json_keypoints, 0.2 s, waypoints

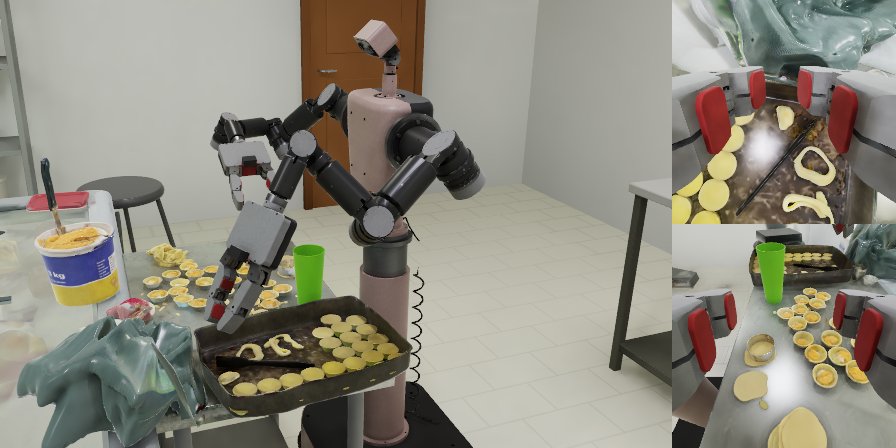R 370 -61 202, -2 91 -41, 100 1 -3, 106. L 609 534 145, 51 19 -84, 32 -95 -2, 39. Base. Camera 814 1850 845, -31 -89 -34, -94 33 0
{"right": {"points": [372.5, -170.8, 250.7, 307.2, -62.0, 203.3, 432.9, -60.6, 200.0]}, "left": {"points": [547.4, 511.5, 245.6, 618.3, 506.4, 144.4, 599.4, 562.5, 145.7]}, "base": [0.0, 0.0, 0.000]}

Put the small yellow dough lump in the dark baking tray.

{"right": {"points": [371.4, -171.3, 250.2, 306.7, -62.2, 202.7, 432.3, -61.2, 200.2]}, "left": {"points": [548.0, 511.7, 246.0, 618.0, 506.7, 144.5, 599.9, 561.2, 145.6]}, "base": [0.0, 0.0, 0.001]}
